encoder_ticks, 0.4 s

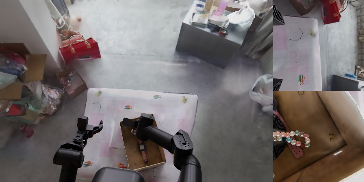R joints -59 -12 93 -65 -25 57 33, 443 -57 43, 2 8 -100, 98 -21 0, 19. L joints 12 9 1 -125 6 54 -5, 469 227 204, 80 -12 -58, -14 -99 2, 94. Camera 78 -49 1401, 45 2 -89, 8 -100 1
1379,1909,3109,1306,1758,2694,2424,19,2189,2146,2058,625,2114,2659,1988,94

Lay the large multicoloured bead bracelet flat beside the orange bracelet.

1343,1747,3017,974,1695,2822,2342,0,2189,2146,2058,625,2114,2659,1988,94
